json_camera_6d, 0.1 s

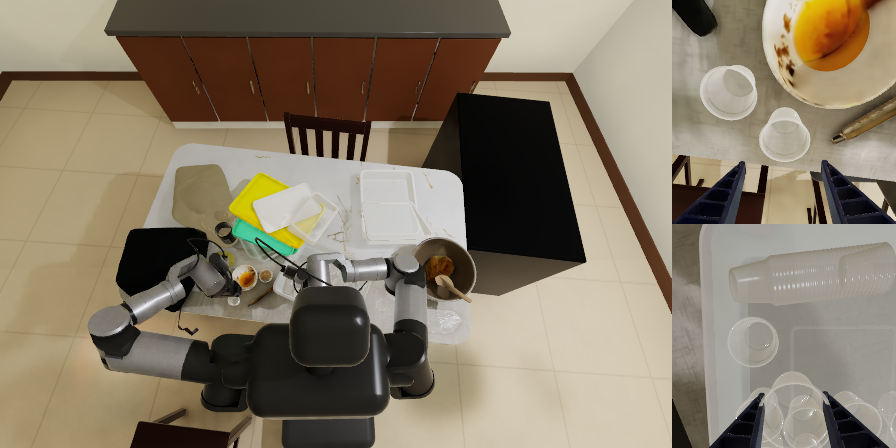R -105 239 1178, -26 30 92, 38 -84 38, 40. L -405 274 1166, -3 40 91, 100 -4 5, 54. Camera 1271, 2 -41 -91
{"right": {"position": [-0.105, 0.239, 1.178], "rotation": [-0.888, -0.447, -0.105, 0.380, -0.844, 0.378], "gripper": 0.040}, "left": {"position": [-0.405, 0.274, 1.166], "rotation": [-0.055, -0.914, 0.403, 0.998, -0.039, 0.048], "gripper": 0.054}}

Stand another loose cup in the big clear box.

{"right": {"position": [-0.106, 0.250, 1.199], "rotation": [-0.889, -0.446, -0.101, 0.380, -0.843, 0.381], "gripper": 0.038}, "left": {"position": [-0.405, 0.284, 1.183], "rotation": [-0.057, -0.912, 0.406, 0.998, -0.042, 0.047], "gripper": 0.055}}
